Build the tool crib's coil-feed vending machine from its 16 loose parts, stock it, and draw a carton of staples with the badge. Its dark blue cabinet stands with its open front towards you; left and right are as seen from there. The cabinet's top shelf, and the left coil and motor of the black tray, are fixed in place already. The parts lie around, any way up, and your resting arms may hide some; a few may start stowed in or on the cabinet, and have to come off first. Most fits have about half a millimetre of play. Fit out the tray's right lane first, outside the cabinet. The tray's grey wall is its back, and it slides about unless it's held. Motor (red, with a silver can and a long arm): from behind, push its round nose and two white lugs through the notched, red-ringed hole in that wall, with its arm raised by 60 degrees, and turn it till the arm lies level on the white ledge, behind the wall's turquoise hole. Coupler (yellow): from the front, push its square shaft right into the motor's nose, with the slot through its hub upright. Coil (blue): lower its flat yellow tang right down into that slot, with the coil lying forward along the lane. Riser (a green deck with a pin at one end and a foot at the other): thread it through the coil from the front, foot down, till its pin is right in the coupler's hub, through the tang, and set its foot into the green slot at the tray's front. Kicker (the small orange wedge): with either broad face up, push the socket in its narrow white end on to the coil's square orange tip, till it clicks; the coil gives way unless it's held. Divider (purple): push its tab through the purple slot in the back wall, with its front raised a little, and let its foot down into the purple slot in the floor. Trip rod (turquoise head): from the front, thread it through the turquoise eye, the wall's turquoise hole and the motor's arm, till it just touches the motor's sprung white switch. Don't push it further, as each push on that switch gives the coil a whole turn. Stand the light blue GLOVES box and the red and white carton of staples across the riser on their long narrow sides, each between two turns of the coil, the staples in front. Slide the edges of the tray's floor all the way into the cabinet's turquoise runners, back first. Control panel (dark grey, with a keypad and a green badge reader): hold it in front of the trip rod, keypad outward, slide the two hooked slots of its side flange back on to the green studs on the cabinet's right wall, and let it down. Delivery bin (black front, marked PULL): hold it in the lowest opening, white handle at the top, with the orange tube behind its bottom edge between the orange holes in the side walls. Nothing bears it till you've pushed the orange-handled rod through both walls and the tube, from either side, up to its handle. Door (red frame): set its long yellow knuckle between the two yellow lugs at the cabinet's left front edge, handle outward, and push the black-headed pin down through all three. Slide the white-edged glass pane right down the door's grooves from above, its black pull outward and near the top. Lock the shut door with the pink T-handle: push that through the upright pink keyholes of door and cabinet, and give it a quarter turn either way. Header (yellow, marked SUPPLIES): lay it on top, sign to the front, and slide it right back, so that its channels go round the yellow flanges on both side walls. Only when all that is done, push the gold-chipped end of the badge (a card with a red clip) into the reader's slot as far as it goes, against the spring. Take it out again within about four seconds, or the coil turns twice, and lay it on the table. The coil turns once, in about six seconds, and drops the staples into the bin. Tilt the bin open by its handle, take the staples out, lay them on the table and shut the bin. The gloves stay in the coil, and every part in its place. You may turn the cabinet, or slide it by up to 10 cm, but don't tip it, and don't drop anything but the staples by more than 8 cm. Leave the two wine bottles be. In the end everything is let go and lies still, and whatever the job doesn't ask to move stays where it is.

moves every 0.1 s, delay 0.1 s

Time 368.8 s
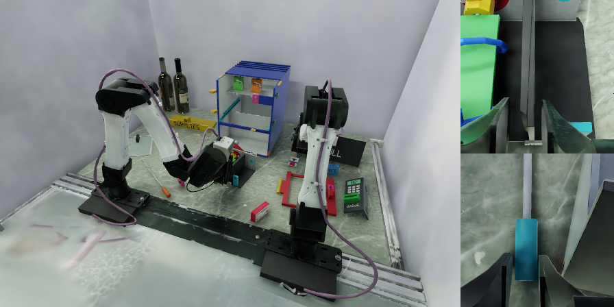C536 R576659478518553583596507475015 L502650430553529580583500445020

L503486502503499498500
L504486502503499497500
L504486502502499497500
L504486502502499497500
L504487502502498497500
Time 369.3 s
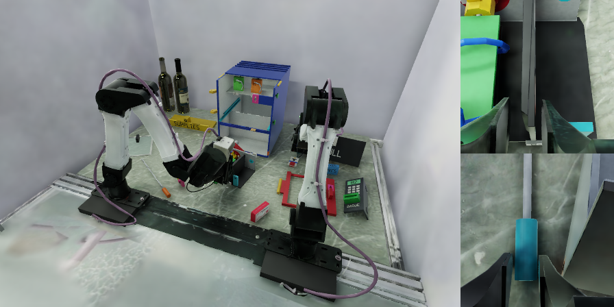C536 R576659478518553583596507475015 L502650430553529580583502444020

L504488501501499496500
L504491500500499497500
L504494500
L503496499
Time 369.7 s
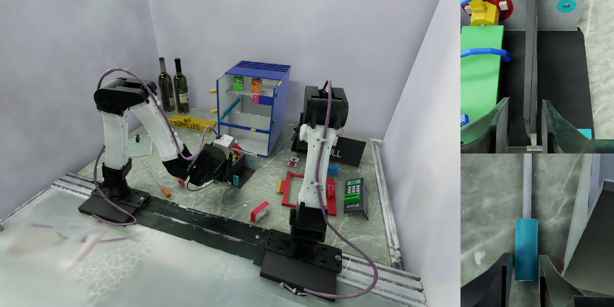C536 R576659478518553583596507475015 L502648430553526581584501445020

L501500500
L499502499
L499503500
L499503500
L499503500
L499503500
